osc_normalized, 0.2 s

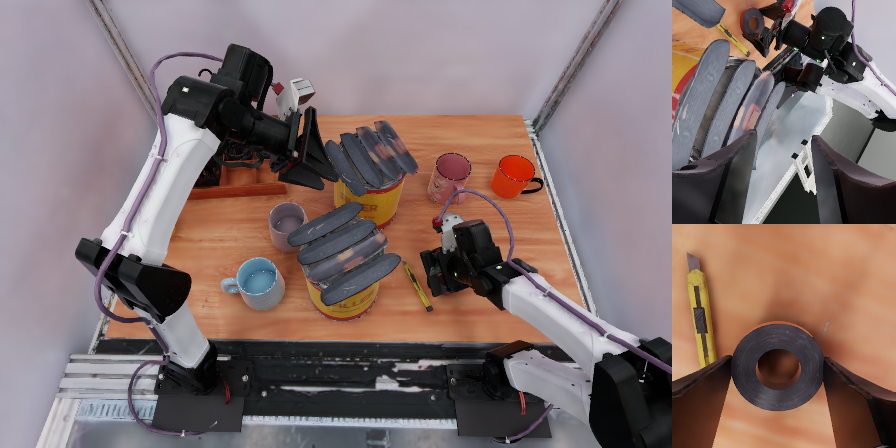R 225 -223 30, 51 19 -84, 37 -93 2, 71. L 273 45 343, 4 -82 -57, -23 -56 79, 46. Camera -118 12 854, 51 2 -86, 2 -100 -2

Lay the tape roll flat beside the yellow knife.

[-0.001, -0.002, -0.028, 0.000, 0.000, 0.000, 0.28, 0.000, 0.000, 0.000, 0.000, 0.000, 0.000, -0.05]
